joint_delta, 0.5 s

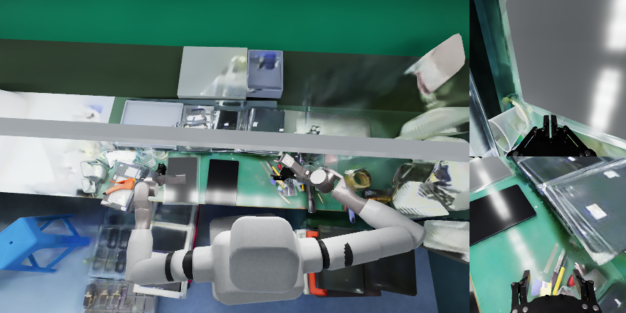R joints 27 80 -54 -124 57 28 8, 370 -163 114, 43 55 -72, 79 -61 0, 70. L joints 8 45 -3 -96 47 -5 -54, 452 413 16, 56 -5 -83, -82 11 -56, 3. Camera 59 50 1258, 33 -1 -95, -8 -100 -2

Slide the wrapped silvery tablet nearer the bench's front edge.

R500500500500500500500501 L499488514479509519492515
